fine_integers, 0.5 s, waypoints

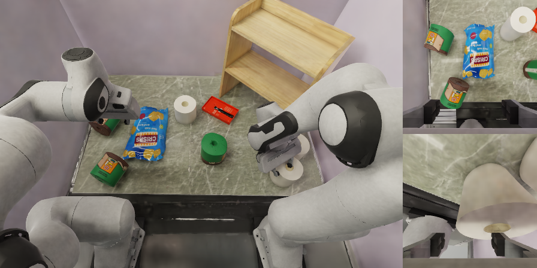R 228 -341 120, -62 -36 -70, 51 -86 -1, 60. L 326 303 315, -1 2 -100, -2 -100 -2, 78. Camera -102 18 952, 51 -3 -86, -1 -100 3
22819,-34097,12007,26295,7328,-11118,6021,32613,30308,31523,-31252,343,109,7797

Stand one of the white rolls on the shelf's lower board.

22416,-34494,9607,26428,7052,-11011,6010,32612,30309,31523,-31252,342,110,7800
